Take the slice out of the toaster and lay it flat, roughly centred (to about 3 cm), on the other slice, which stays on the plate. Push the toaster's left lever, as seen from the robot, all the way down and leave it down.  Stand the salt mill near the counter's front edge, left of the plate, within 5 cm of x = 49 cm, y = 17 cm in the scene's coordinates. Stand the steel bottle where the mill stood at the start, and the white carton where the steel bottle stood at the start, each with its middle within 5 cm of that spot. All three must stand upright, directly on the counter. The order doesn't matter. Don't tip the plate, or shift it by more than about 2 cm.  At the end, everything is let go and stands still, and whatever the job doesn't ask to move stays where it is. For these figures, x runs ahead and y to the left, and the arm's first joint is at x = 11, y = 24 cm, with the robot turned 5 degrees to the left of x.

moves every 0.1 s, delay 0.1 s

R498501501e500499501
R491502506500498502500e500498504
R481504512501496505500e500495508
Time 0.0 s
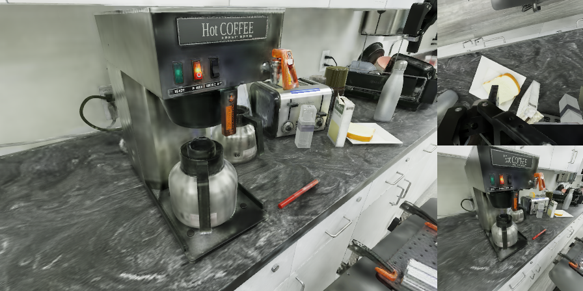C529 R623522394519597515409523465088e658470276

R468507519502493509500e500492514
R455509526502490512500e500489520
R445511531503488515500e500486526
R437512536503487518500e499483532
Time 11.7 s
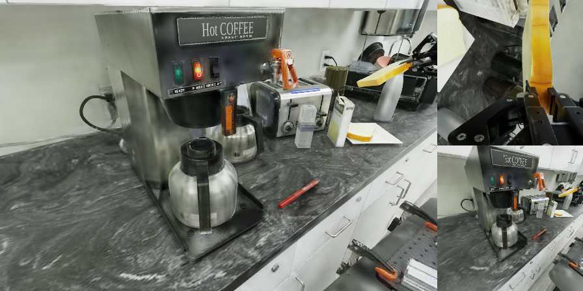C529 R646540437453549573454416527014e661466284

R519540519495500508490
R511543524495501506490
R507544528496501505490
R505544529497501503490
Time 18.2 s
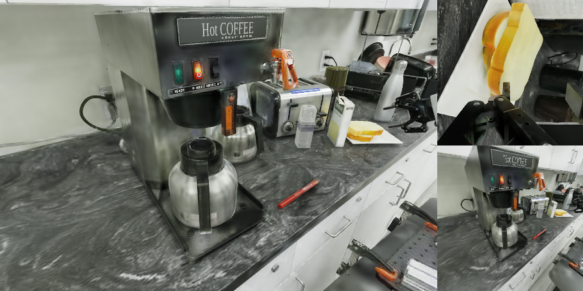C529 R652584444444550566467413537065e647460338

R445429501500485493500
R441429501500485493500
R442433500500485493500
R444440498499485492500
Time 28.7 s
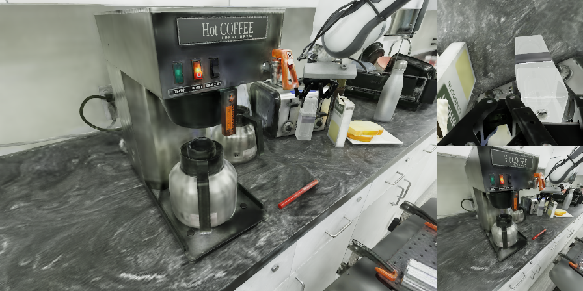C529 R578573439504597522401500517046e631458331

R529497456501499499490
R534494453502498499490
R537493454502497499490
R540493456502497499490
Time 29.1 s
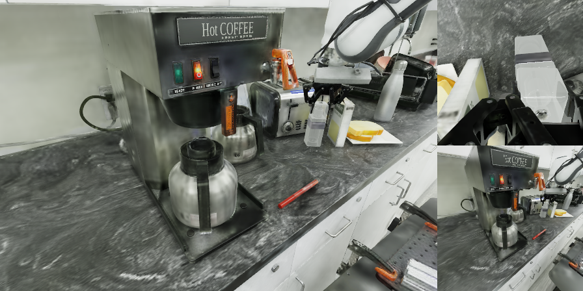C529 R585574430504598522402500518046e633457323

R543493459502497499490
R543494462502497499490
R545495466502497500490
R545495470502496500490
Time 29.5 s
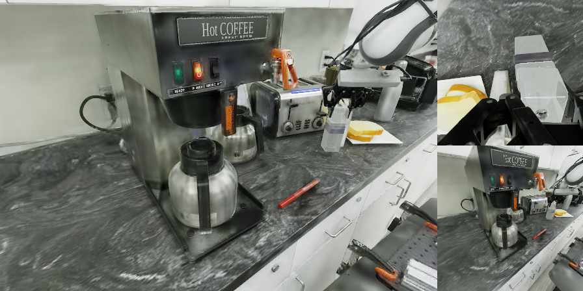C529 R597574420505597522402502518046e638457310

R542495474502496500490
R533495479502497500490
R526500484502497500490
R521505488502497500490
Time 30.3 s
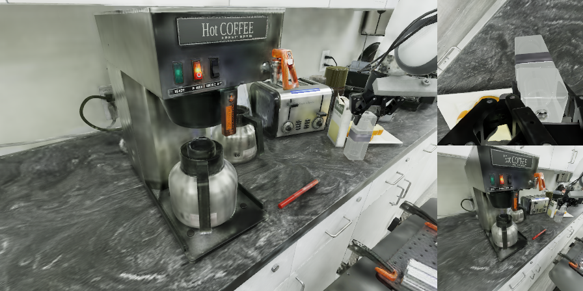C529 R612576411504597523401500516046e644459296

R511502499
R509503500
R508504500
R507505500
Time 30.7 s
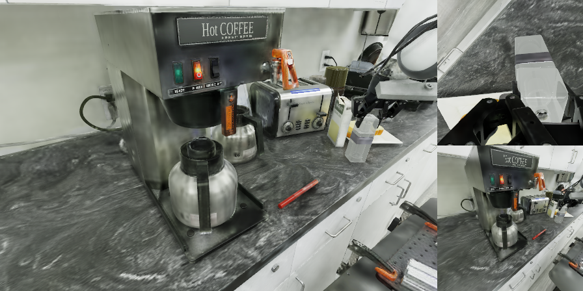C529 R613578410504597524401500516046e644459296

R507506501
R507504502
R507503502
R507502502500498497490
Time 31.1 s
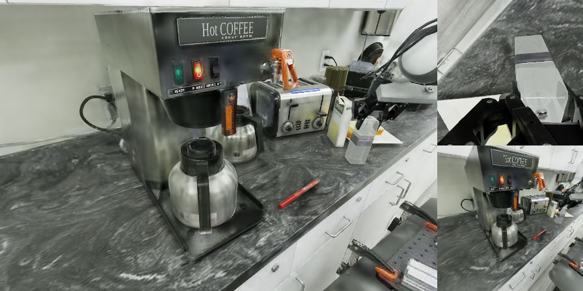C529 R613579410503597524401499516046e644459297

R507502502500498497490
R507502502500498497490
R507502502500498497490
R506502501
R504502501
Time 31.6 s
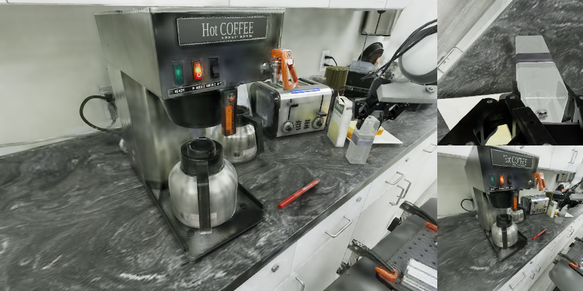C529 R614579410504597525401500515046e644459297

R502502500
R501501499
R501501499
R501501499
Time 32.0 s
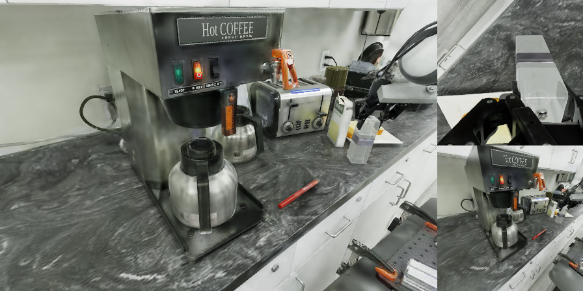C529 R615580410505597525401501514046e643459297

R501501499
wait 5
R501501499499501500528
R501501499499501500528
R501501499499501500528
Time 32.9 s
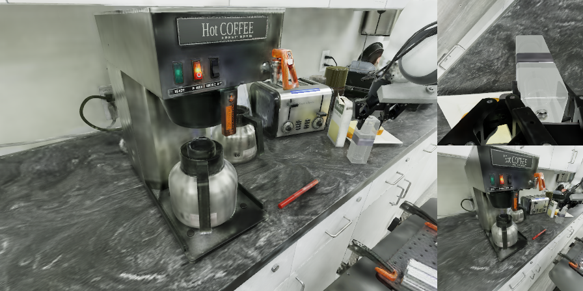C529 R615580410505597525401502514049e643459297

R499499500500500500521
R497496502501500501512
R497494502
R497494502
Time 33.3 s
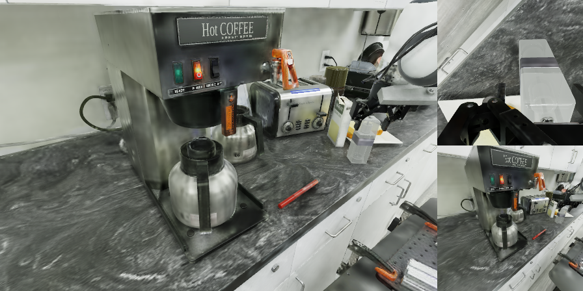C529 R616581410506597523401502514074e643459298

R497495501
R498496500
R498498499
R498499499
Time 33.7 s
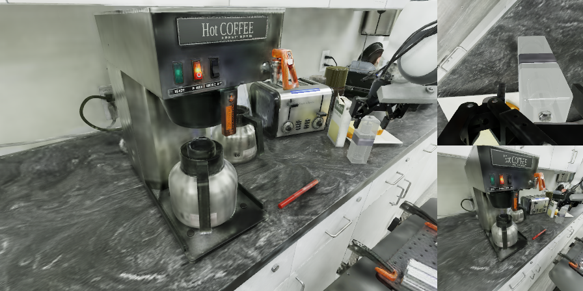C529 R616580410505597524401502514074e643459297

R498500498
R498501498
R498501498
R499501498
R497478499500499500500
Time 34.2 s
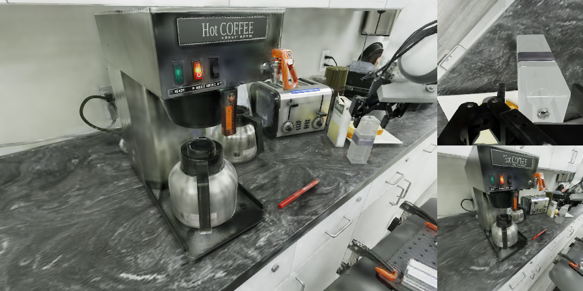C529 R615579411505597525401502514074e643459296

R496454501
R484450511502496501486
R474455521504493502486
R469471524504492502489
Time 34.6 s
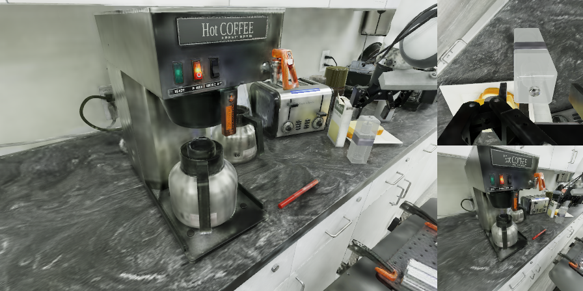C529 R613570412505596526401502512066e645461292

R465486528502491501486
R462495531502490500488
R459499536502490500487
R456502539503489500480
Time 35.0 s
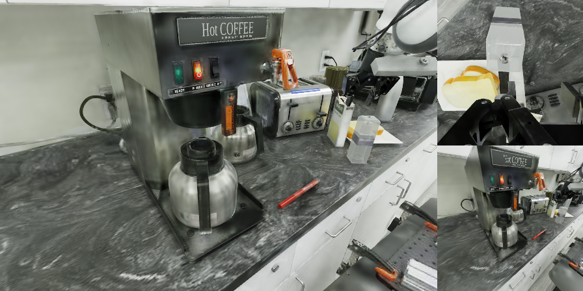C529 R604563418501595531400500504050e645460294

R455503541503489501487
R455503542504489501489
R456503542504489500486
R456502542504489500487
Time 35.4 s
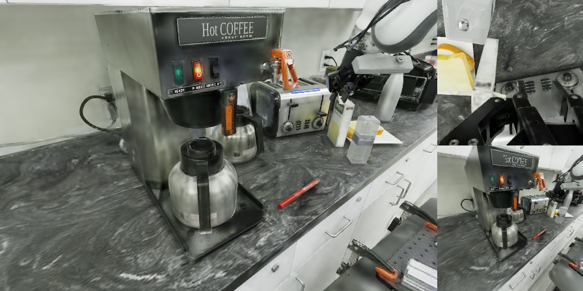C529 R593561426497594535400499494032e641458305

R456502542504489500489
R456502543505489500486
R456503543505488500487
R456503542505488500487
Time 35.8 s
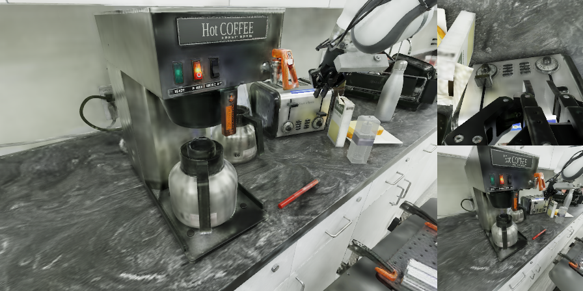C529 R581560436493592538401499485017e637457315

R458510542504489500487
R461516541504490500492
R471525535503492499494
R481530528502494499500
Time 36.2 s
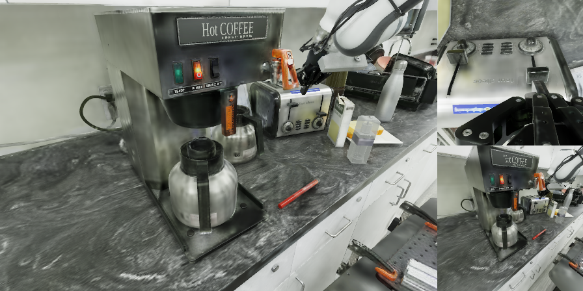C529 R571561444489590541403499475000e633457325

R488534521501497500500
R493534517
R497537514
R498538513
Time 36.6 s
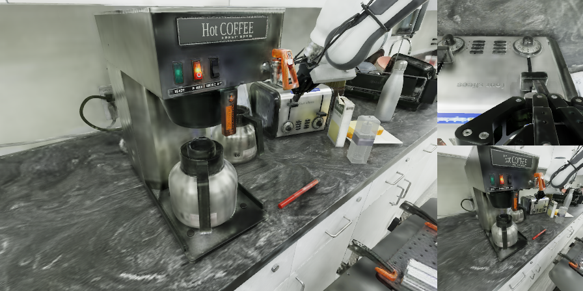C529 R568569448488590541404501471000e630459334

R498532511
R498530509
R498528508
R498526507
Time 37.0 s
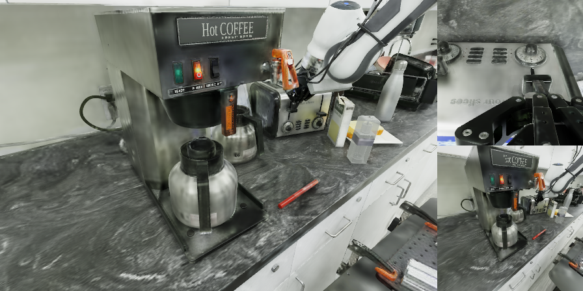C529 R568577449488590541404501471000e629460340

R498525506
R498523505
R497518504
R497517504
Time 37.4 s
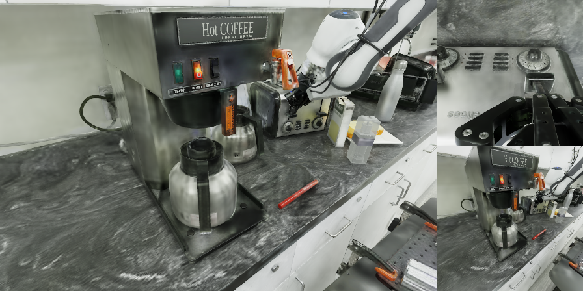C529 R568581450488590542404501471000e628461343

R497517503
R497518503
R497519503
R497517503
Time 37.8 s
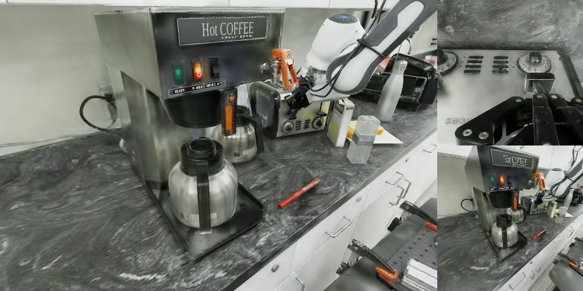C529 R568583450488590542404501471000e627462344

R497515503
R497512503
R497511503
R497510503
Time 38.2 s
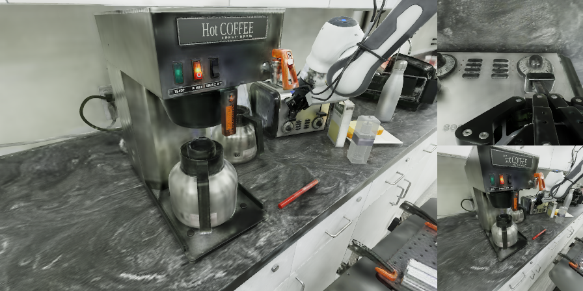C529 R568585450488590542404501471000e627462345

R497510503
R497509503
R497507503
R498507501
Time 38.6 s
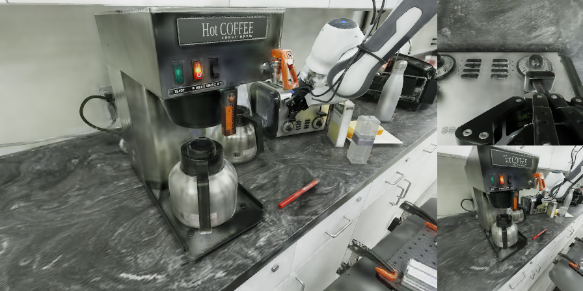C529 R568585451487590543404500472000e627463346

R499507500
R499507499
R500507498
R500507498
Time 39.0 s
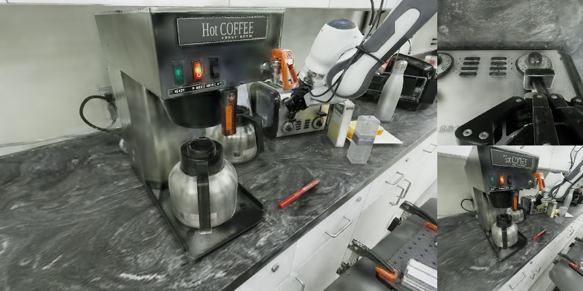C529 R567585452487589543404500472000e627463347

R500507497
R500507497
R500507497
R500507497
R504484489
R508461480
R520441479499500499514
R533423478500499498505
R534436479501499498521
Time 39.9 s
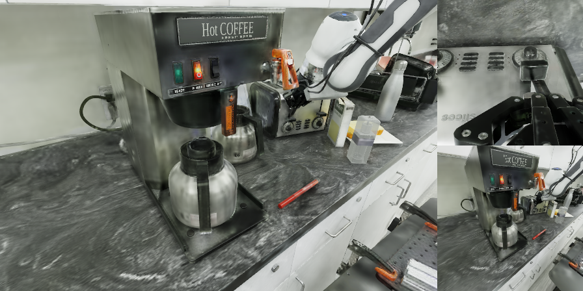C529 R567579451486590542404498473006e628461342

R545444485501499498512
R553455492500500498515
R557464501500500498522
R556468506500500498516
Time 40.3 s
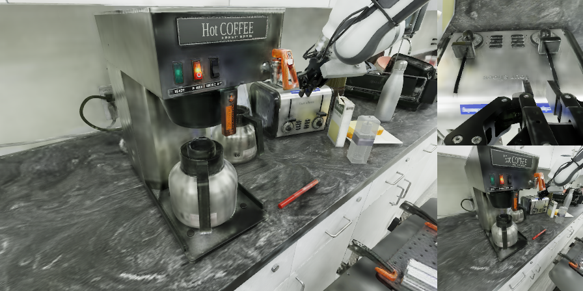C529 R578563451488589544403499475024e633458330

R551473506500499499513
R547475506499499499520
R545475506499499500515
R543474508499499500515
